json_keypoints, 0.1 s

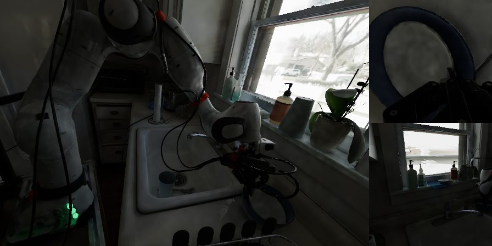R 562 -335 61, 8 -32 -94, -24 91 -33, 4. Camera 85 -500 506, 55 72 -42, 82 -56 11
{"arm": {"points": [551.8, -296.3, 174.0, 564.8, -345.8, 64.8, 559.0, -323.9, 56.8]}}

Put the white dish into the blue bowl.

{"arm": {"points": [549.9, -293.7, 174.3, 561.9, -340.5, 64.0, 557.1, -322.2, 57.5]}}
